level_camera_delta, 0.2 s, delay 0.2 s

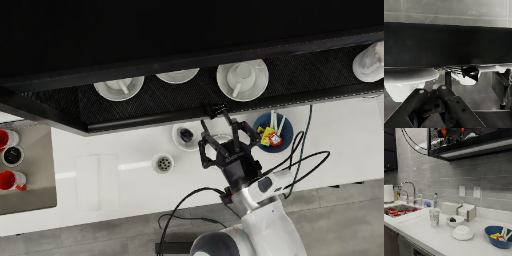R 50 689 115, -39 24 89, -91 0 -41, 52. Camera 1362, 0 99 14, 100 0 0

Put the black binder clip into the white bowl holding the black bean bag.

R499501502500500500499
